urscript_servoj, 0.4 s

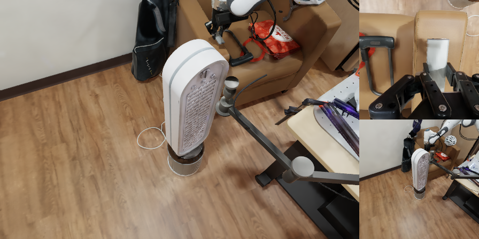R joints 10 52 16 -86 -18 133 45, 641 272 61, -3 -2 -100, 20 98 -2, 31. Camera 13 938 946, 37 -27 -89, -57 -82 1
servoj([0.1766, 0.9048, 0.2809, -1.4927, -0.3142, 2.3279, 0.7792])
rq_move(166)

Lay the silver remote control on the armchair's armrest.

servoj([0.1898, 0.9741, 0.2659, -1.4518, -0.3239, 2.3815, 0.8091])
rq_move(254)
